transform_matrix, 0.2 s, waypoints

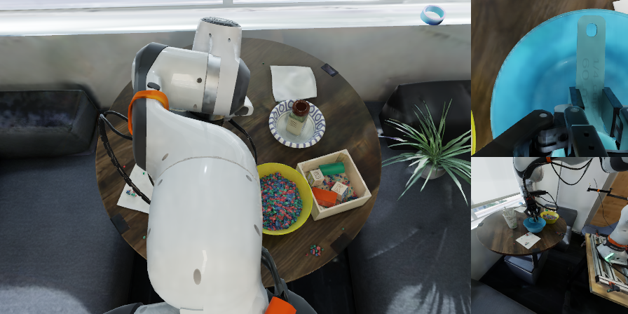R 605 79 88, -40 18 -90, 48 88 -4, 20. Camera 275 -13 796, 46 1 -89, 1 -100 0
matrix: -0.779 0.481 -0.403 0.605 0.449 0.876 0.178 0.079 0.438 -0.043 -0.898 0.088; gripper: 0.020

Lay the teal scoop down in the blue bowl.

matrix: -0.777 0.495 -0.389 0.605 0.443 0.869 0.220 0.088 0.447 -0.002 -0.894 0.071; gripper: 0.000
